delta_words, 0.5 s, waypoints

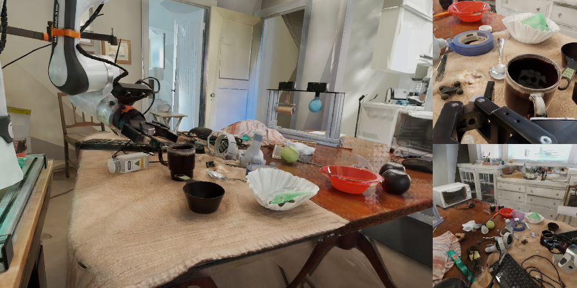R -117 151 663, 89 32 -32, -34 -1 -94, 88. Camera 243, 1 22 98, 100 -6 0

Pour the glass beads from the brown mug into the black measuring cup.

R right 39 down 28 near 20 cw 1 tipleft 1
